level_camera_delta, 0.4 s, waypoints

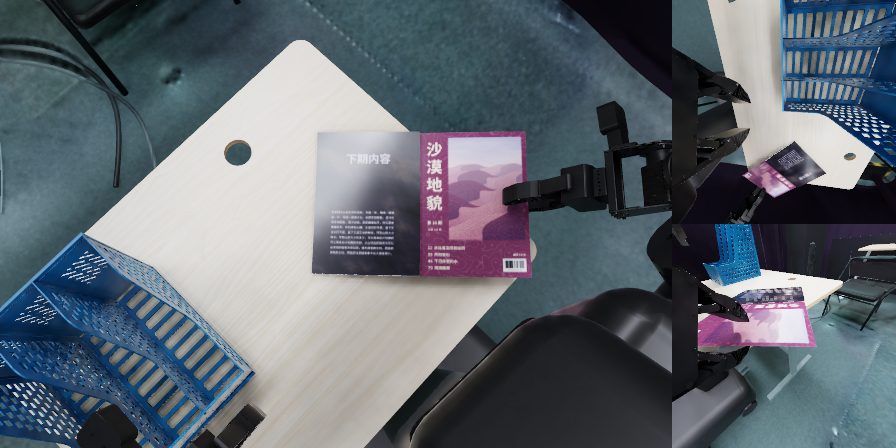R 304 949 254, -72 70 3, 70 72 -3, 41. L -120 799 -94, 29 90 33, 59 -44 68, 45. Camera 993, 0 98 22, 100 0 0

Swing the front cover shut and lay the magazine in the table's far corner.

R493459501501500509467 L500500500
